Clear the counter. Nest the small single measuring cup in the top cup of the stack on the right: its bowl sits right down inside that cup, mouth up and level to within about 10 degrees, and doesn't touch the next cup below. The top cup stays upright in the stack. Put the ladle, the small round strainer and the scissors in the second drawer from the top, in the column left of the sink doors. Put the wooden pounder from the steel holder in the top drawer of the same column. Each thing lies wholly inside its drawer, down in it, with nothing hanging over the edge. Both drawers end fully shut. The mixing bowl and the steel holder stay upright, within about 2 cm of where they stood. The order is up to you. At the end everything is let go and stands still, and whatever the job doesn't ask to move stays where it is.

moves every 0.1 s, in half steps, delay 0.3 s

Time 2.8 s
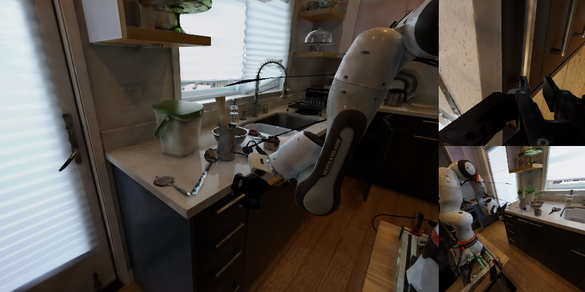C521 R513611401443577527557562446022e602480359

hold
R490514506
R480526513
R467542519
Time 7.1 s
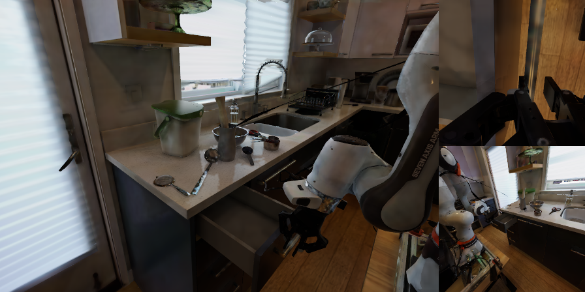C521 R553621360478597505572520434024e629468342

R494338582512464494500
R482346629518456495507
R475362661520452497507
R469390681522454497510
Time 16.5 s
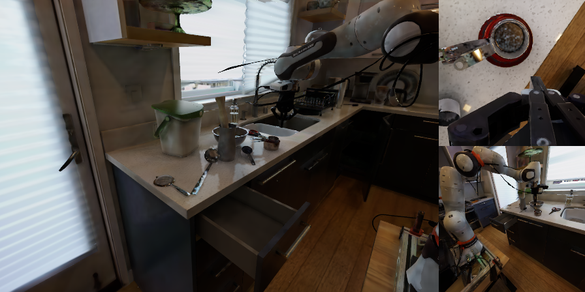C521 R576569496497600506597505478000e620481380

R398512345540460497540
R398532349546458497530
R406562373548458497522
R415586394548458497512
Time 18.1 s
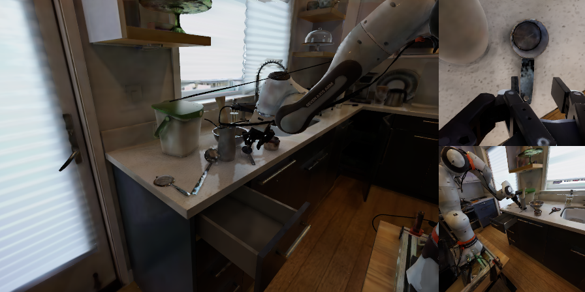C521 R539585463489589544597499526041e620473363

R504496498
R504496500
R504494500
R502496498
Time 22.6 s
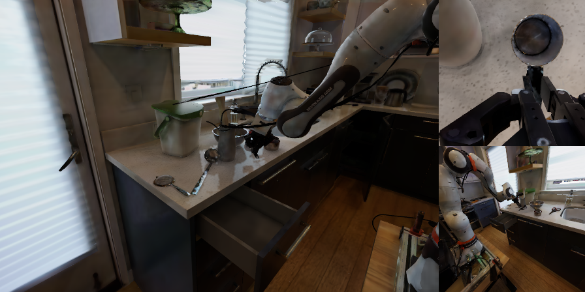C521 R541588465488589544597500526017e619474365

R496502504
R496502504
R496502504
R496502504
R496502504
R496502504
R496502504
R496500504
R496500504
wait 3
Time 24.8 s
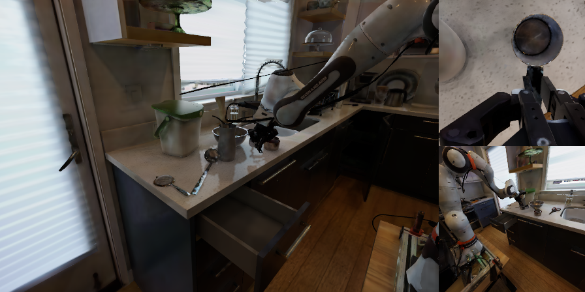C521 R548583471491592537599503516017e621474366

R606448581456548495490
R599474595462544493490
R575502592474530493490
R552520583482520495490
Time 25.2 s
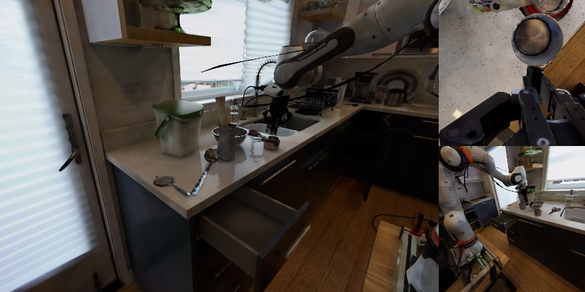C521 R566568480497599516599505490017e625474369

R526520553488510494490
R509510528492504496490
R500498510
R500492502
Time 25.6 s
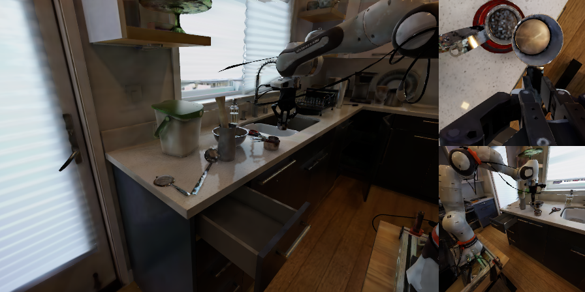C521 R578567492499600503597501474017e623479379

R504490498
R504492496
R504494498
R504498500
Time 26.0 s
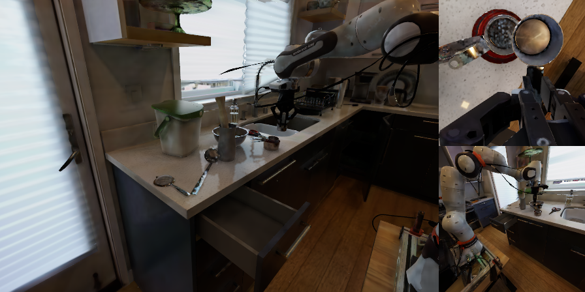C521 R578568495500600501596500473017e621482383

hold
hold
hold
hold
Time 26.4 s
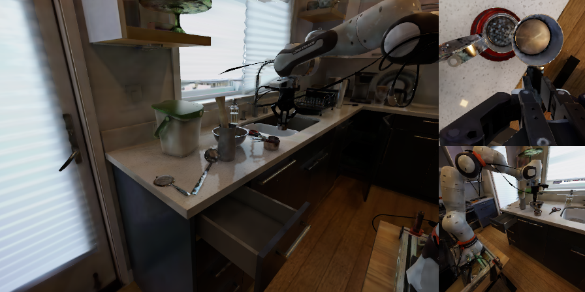C521 R579567495501600500596500473017e621482383

hold
hold
hold
R480506501500498502490
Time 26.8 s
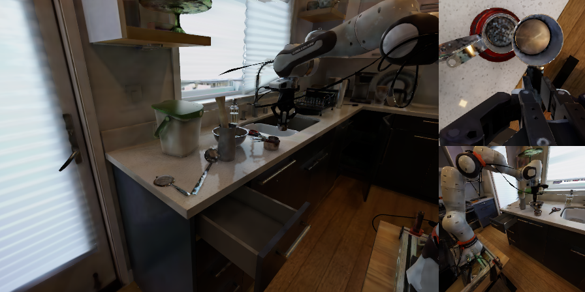C521 R579567495501600500596499473017e620483384

R460516499
R446534502500496504490
R442550504
R456560509
R474562513
R486554514504502504490
R492546512504504504490
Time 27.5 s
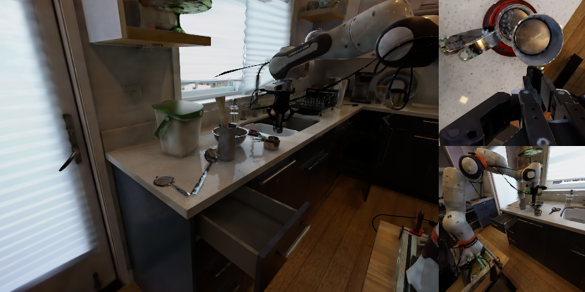C521 R572571493500600499597500475017e618485385

R494540510504504504490
R496538506504502504490
R498538504504502504490
R498540502504502504490
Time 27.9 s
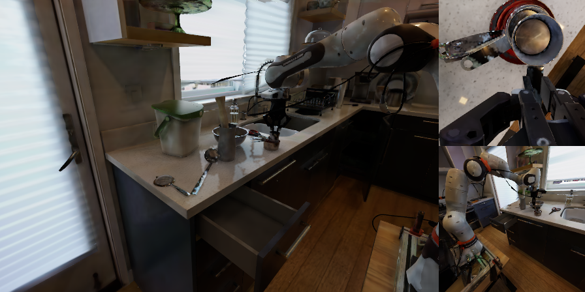C521 R570580495500600499597500476017e616488388

R498530500
R498520500
R498510498
R498510498
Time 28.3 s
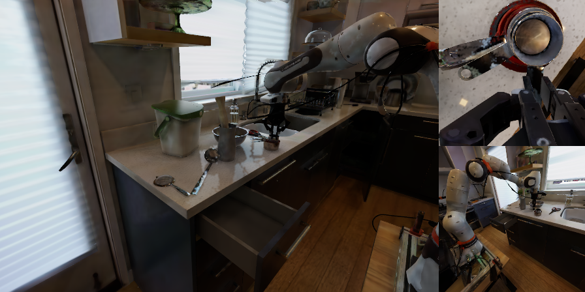C521 R570584496500600499597500475017e616489389

R498510498
R498510498
R500508496
R502506492
R504504490
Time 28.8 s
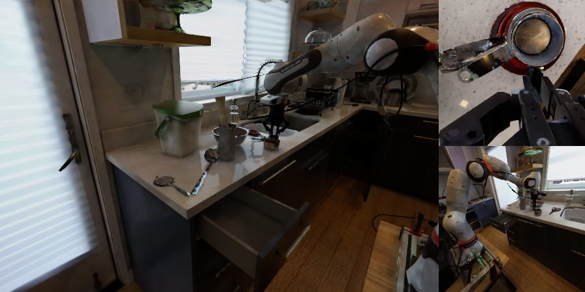C521 R570585496499600500597501475017e615489389

R504502490500502500514
R504502492500502500511
R500478488500500498511
R494450490
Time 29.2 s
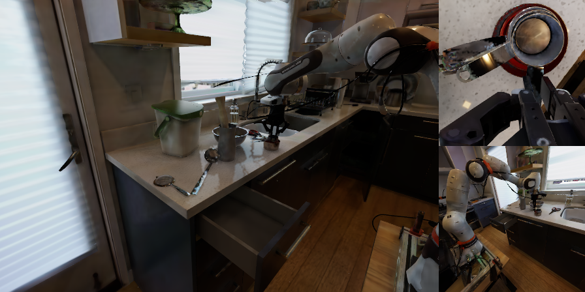C521 R569586497498600501597502475017e616489389

R473406479510498494500
R457376465516496490500
R434362440524494483500
R418362422527492477500
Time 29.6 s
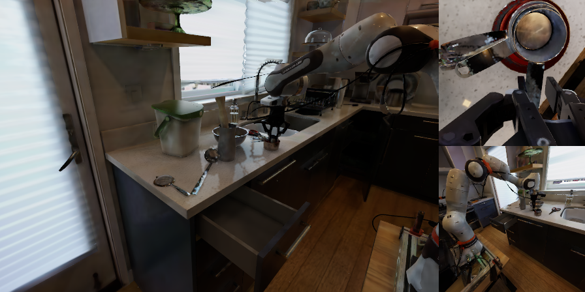C521 R568585495497600501597503476028e616487388

R407374409533490475509
R405386405535490473509
R405400407539490475521
R405408409541490475513
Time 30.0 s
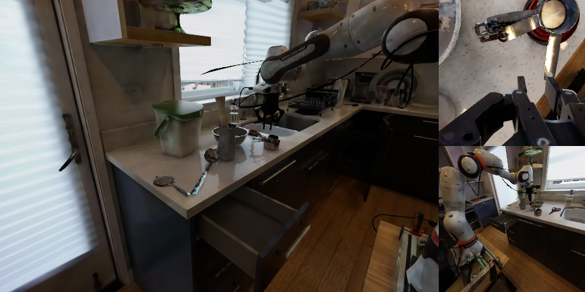C521 R556568488502599512598501481029e616481379

R405414413543492475524
R404416415545492475514
R400420427551494475513
R398422439555494476505
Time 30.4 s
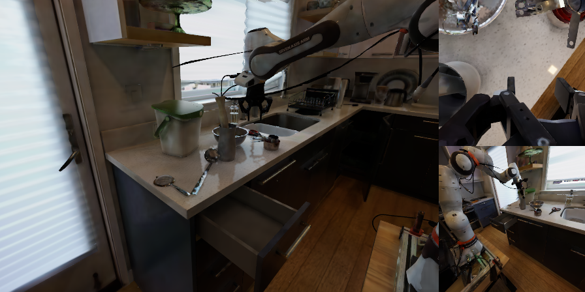C521 R538554472510595531599493488049e615477368

R403432467560494482500
R408442493562492486500
R417458524564492490500
R423472544564494494500
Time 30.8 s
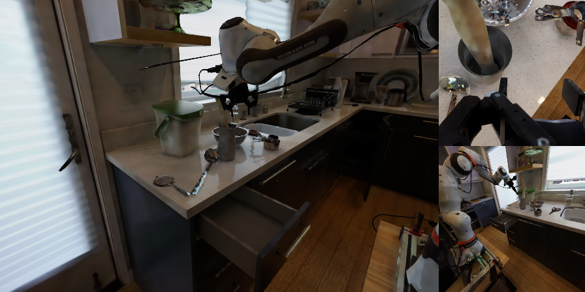C521 R521545458517583553599484494063e612476361

R430484560560494498500
R432492570556492500500
R448496576546494503500
R460496579536496503500
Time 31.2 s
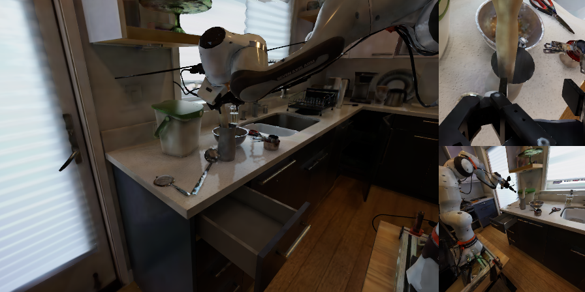C521 R509542456516564576598480496063e606477358

R472486563526500503500
R477474547518502503500
R477466531516502506500
R477462525514502506500
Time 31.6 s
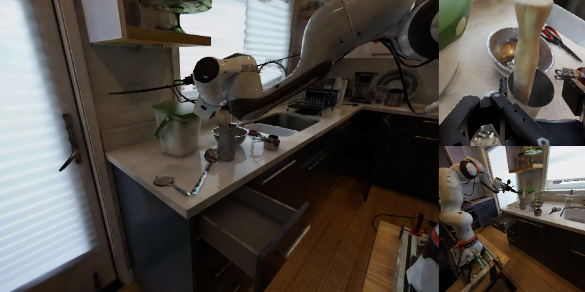C521 R504546463513549586598480497063e601481360

R479464523514502506500
R481466523512502504500
R483474521510502504500
R486482514506502502500
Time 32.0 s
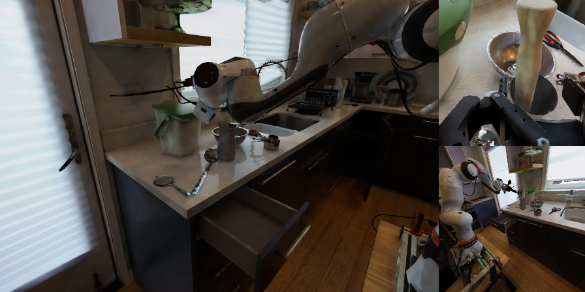C521 R504546466513547587598480496063e600482361

R492492508
R498496502
hold
R506498498
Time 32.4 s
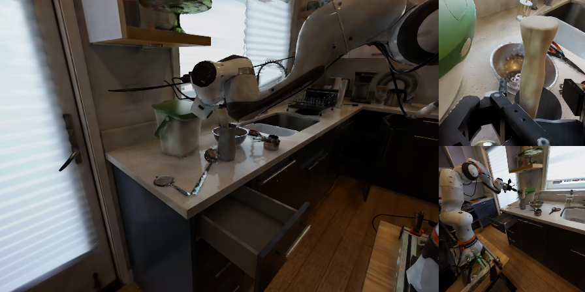C521 R501542468512543589598482495063e598483361

R508498498
R506500498
R506500498
R504500498
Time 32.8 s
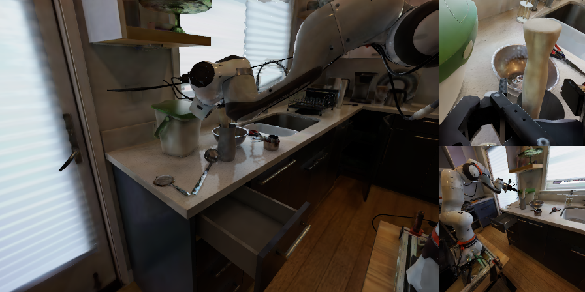C521 R501542469512543590598482495063e598484361

R504500496
R504500496
R502500496
R502500496
R504500498
R504500498
R504500498
R504500498
R504500498
R511508518502498500500
R517516536504498498500
R524524561
R522532579
R512536582
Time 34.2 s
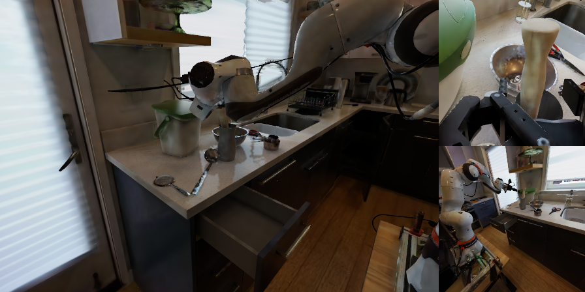C521 R502542469514542590598481494063e598484362

R502538578502496502500
R492530556
R481518537502496504500
R475510523502496504500
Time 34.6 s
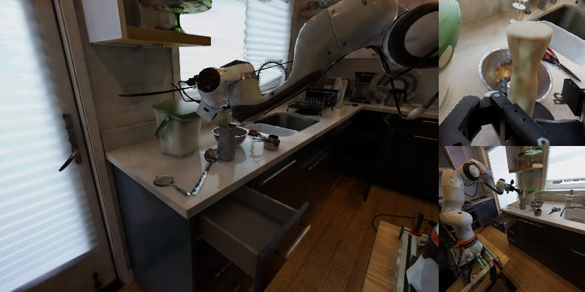C521 R507545478515541590598479493063e598484364

R474504517502496504500
R474504517502496504460
R477506519502496504460
R481506519502496504460
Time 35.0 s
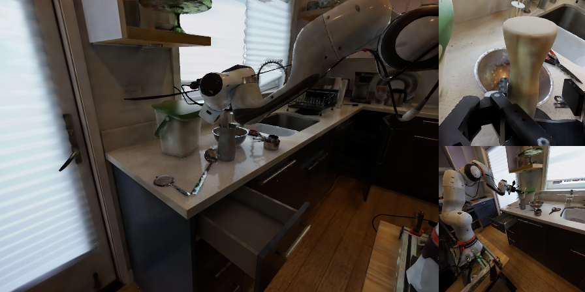C521 R509548481515541590598479493063e597486366

R486506516502498502460
R494504512502498502460
R498502506500500502465
R498480502502500504465
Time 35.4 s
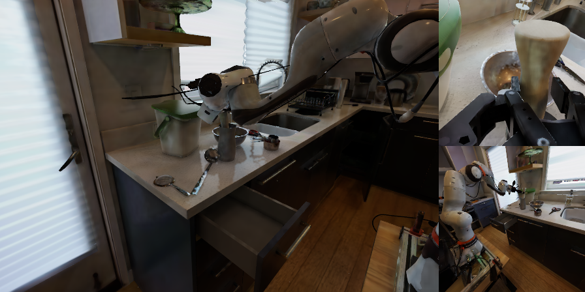C521 R506548482513540591598480494037e596487367

R498458500504500506465
R498432496506500508490
R500410492506500508490
R506392484508500510490
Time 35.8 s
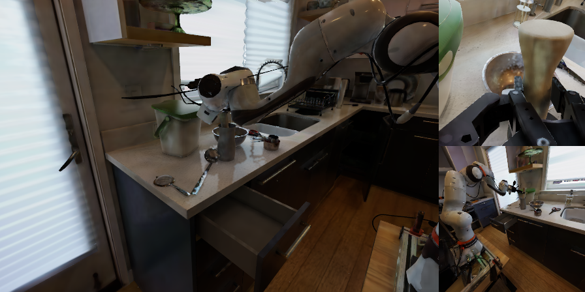C521 R505548483513540591598481494034e596487367

R511380478508500510490
R519370467510500508490
R525364461510500508490
R539358465508504510490
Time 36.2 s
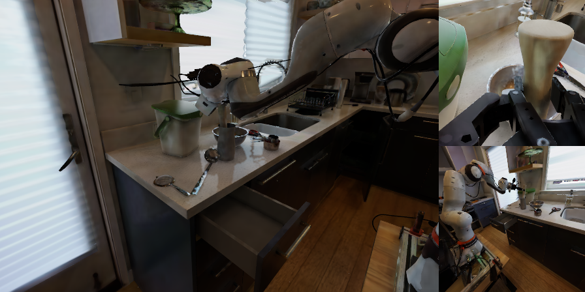C521 R504538484510538592599487494034e598486366

R551356471504510510490
R572358490494522516490
R588362507485534520490
R597386519477544525490
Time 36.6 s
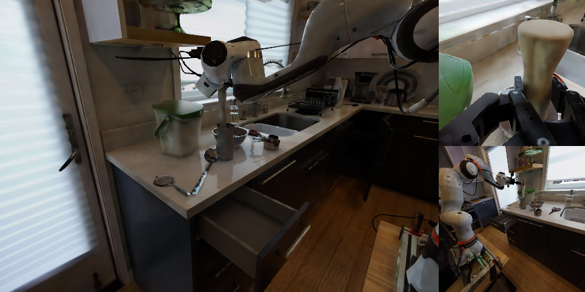C521 R505519482507533594600495494034e602481363

R599406525473548527490
R594442509471550531490
R586472494471550535490
R577516454469550545490
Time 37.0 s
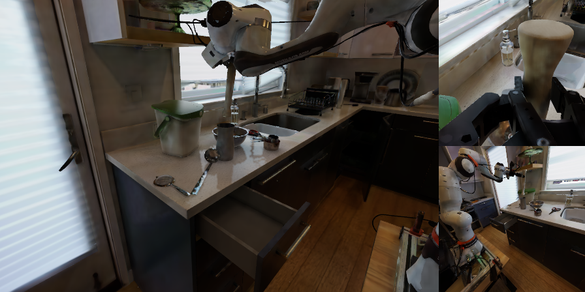C521 R517499484518538591597508477034e606478362

R574548420471552553490
R571580384472552559490
R576596354472550559490
R577610332472546557490
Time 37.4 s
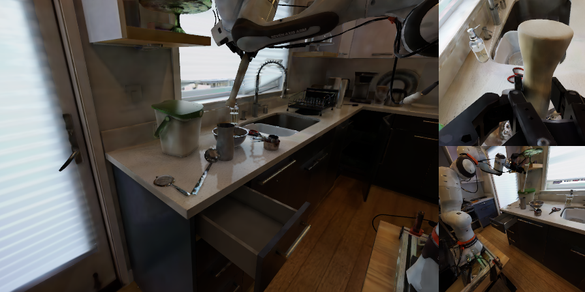C521 R530494485530553579585523452034e607479363

R579618316471544553490
R577622310471542549490
R571626308473542547490
R561630312473542543490
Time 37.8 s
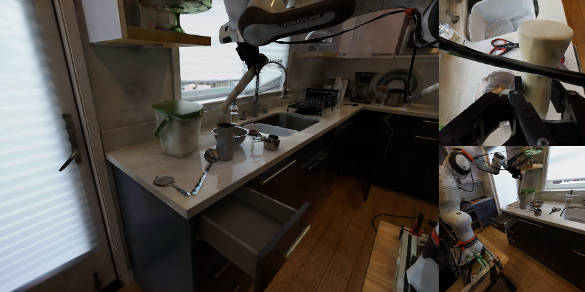C521 R537507471530570565560539430034e614474359

R555632314473542541490
R551632316473544537490
R547630319473546537490
R547628321473550535490
